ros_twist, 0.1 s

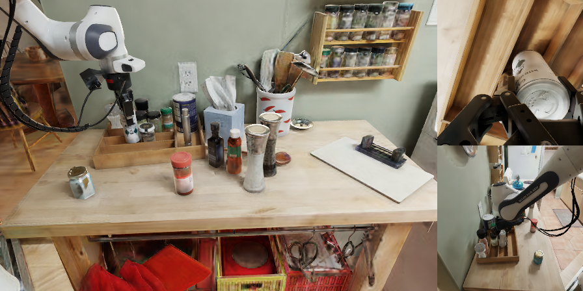R 475 278 123, 1 0 -100, 18 98 0, 50. Camera 165 -562 510, 56 66 -51, 75 -66 -3

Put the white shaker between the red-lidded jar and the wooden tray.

twist: {linear: {x: -0.043, y: -0.053, z: 0.107}, angular: {x: -0.02, y: 0.01, z: -0.08}}
gripper: {position: 0.010}
